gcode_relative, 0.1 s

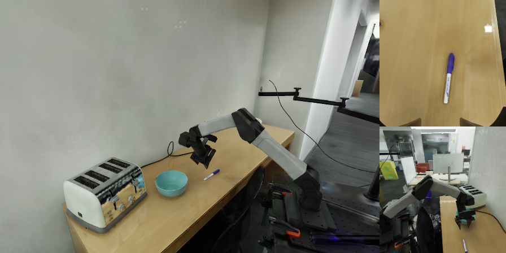R 471 -199 113, -12 -63 -77, -95 30 -10, 59. Camera 224 675 673, 32 -88 -34, -94 -34 0

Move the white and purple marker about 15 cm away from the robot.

G91 G1 X-0.6 Y-0.5 Z-1.5 A-0.1 B0.1 C-0.5 S58.3
